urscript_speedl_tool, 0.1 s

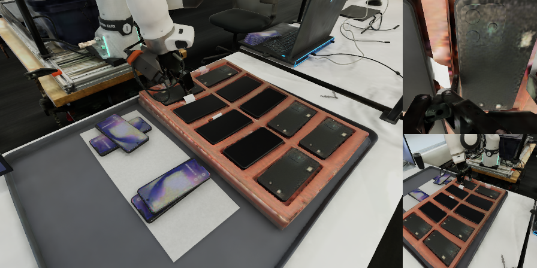R -59 420 652, 23 95 19, -64 0 77, 80. Camera 466, 1 69 72, 100 -2 0

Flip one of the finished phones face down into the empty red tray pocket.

speedl(in_tool([0.000, 0.000, 0.000, 0.00, 0.00, 0.00]), a=5)
rq_move(22)
